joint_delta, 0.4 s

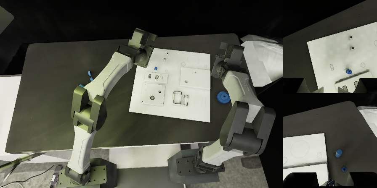R joints -19 96 64 -16 1 1, 394 -388 84, 62 -23 -75, -34 -94 0, 13. L joints -32 132 119 -38 0 -1, 479 -49 92, 52 -33 -79, -52 -85 1, 29. Camera -20 -8 877, 40 -2 -92, -9 -100 -1

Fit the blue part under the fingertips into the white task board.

R570545575475512515487 L542413378535488479503
